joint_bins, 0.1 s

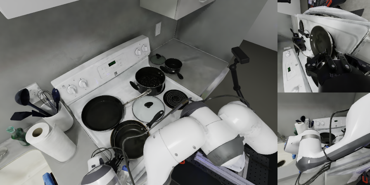R joints 52 48 4 -71 -32 80 54, 450 397 41, 5 -74 -68, -7 67 -74, 33. Camera 258 527 832, 35 -53 -77, -83 -56 0

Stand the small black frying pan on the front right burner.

128 128 128 128 128 128 128 97
